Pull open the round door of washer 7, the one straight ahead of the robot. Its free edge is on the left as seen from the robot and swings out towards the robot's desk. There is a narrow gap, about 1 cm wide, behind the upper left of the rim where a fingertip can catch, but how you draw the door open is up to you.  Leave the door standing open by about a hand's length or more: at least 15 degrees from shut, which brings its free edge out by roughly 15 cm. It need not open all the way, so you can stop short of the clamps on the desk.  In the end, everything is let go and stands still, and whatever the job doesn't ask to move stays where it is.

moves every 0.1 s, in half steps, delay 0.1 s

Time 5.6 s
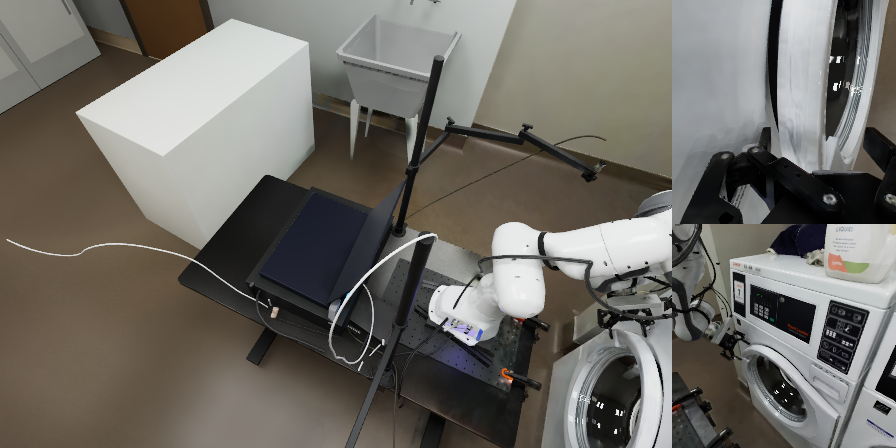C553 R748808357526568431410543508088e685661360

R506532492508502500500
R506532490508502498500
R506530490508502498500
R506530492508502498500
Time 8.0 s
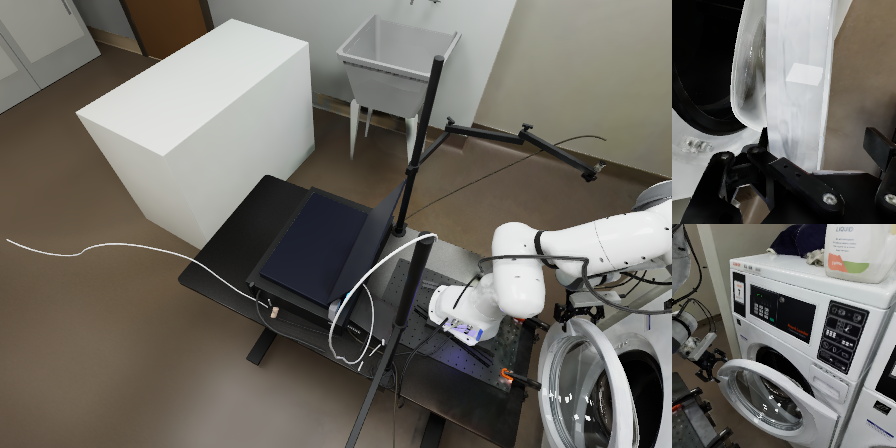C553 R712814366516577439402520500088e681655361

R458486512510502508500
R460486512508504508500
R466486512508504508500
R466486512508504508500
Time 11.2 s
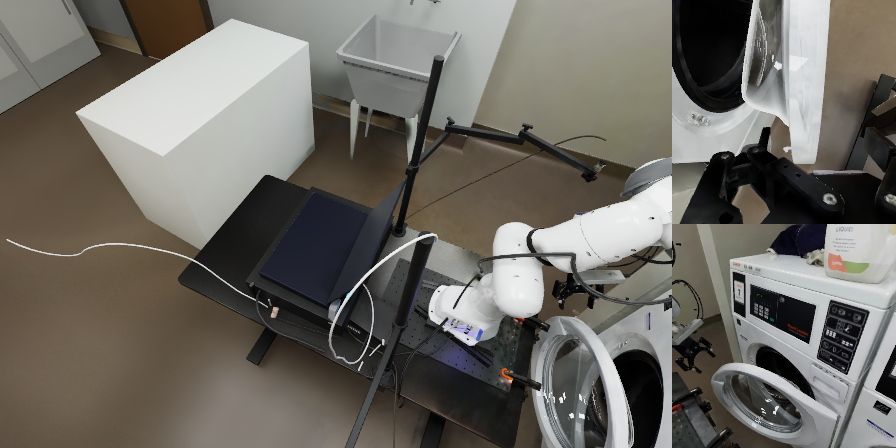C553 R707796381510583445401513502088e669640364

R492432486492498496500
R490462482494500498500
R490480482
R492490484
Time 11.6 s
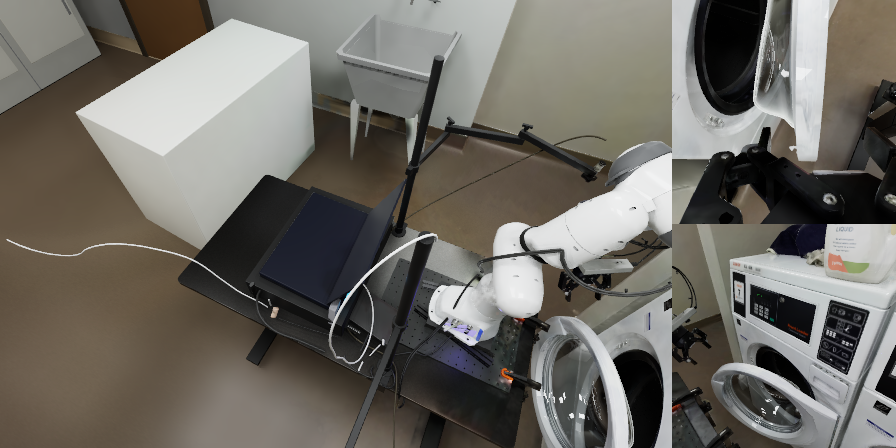C553 R707786381512582443401515501088e660633367

R494492488
R496490490
R498490492
R498490494
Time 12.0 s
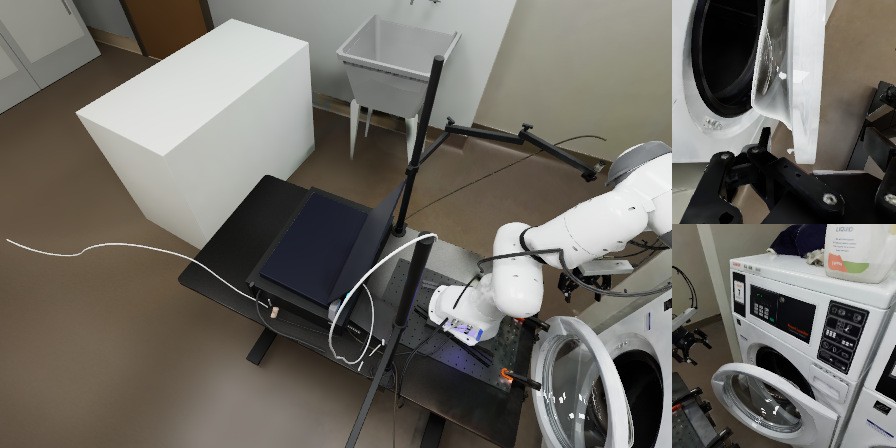C553 R706786380511581443401514501088e659632366

R500492496
R500496498
hold
hold
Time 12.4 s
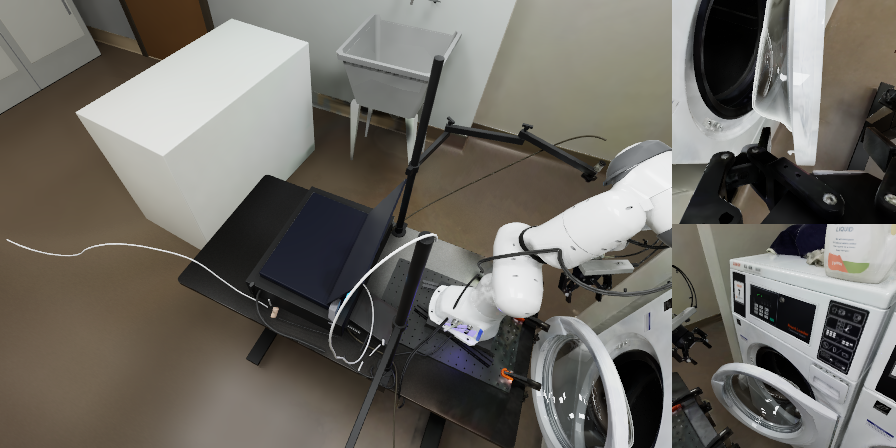C553 R706785380511581443401515501088e658632366

hold
hold
hold
hold
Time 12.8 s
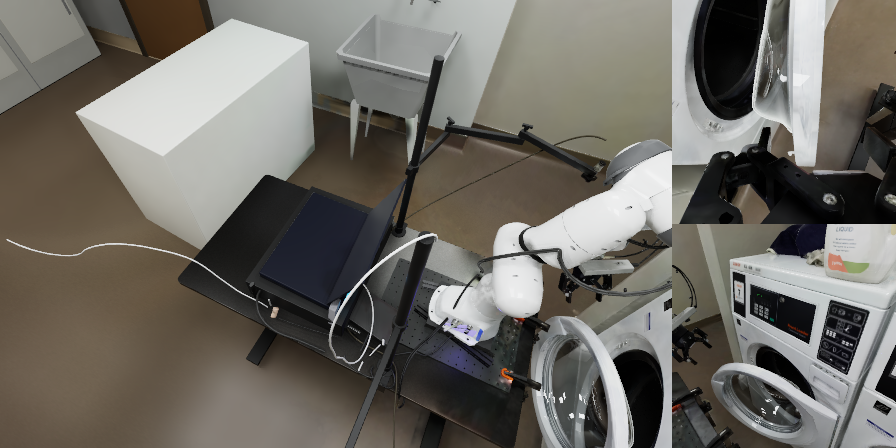C553 R706785379511581442401515501088e658632366

hold
hold
hold
hold
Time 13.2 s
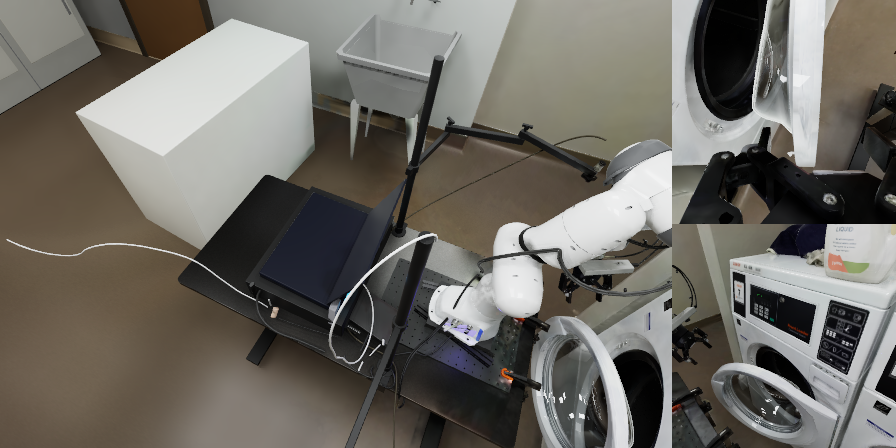C553 R706785379511581442401515501088e658632366

hold
hold
hold
hold
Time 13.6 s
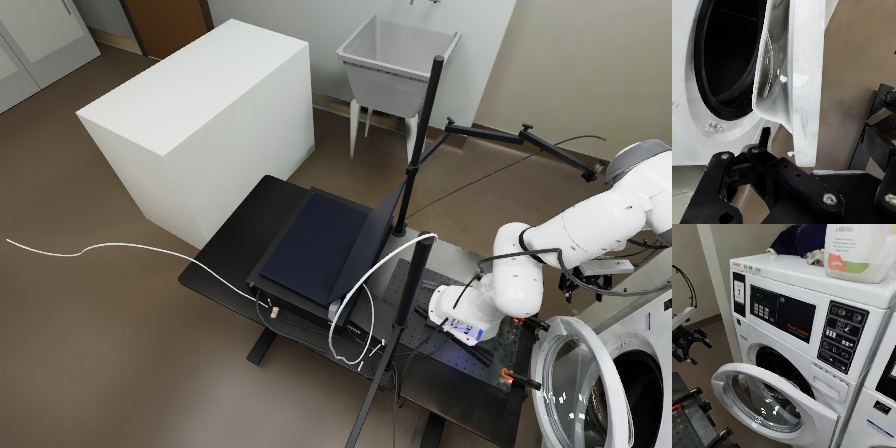C553 R706785379511581442401515501088e658632366

done
